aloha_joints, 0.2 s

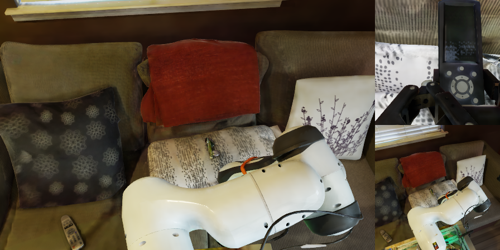R joints -79 74 23 -119 -13 196 -67, 399 -324 108, 43 6 -90, -12 99 1, 57. Camera -208 -32 1260, 64 -6 -77, -9 -100 0
[-1.371, 1.299, 0.406, -2.069, -0.234, 3.429, -1.162, 0.65]

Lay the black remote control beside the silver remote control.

[-1.406, 1.216, 0.414, -2.172, -0.236, 3.443, -1.156, 0.20]
